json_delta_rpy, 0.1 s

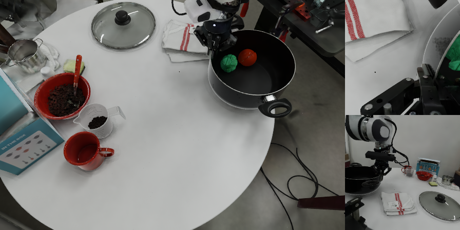R 454 68 91, -3 2 -100, -56 83 3, 4. Camera 827 430 661, -24 -38 -89, -85 53 0

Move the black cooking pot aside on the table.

{"arm": {"position": {"x": -0.8, "y": 0.0, "z": -2.9}, "grip": 0.00}}
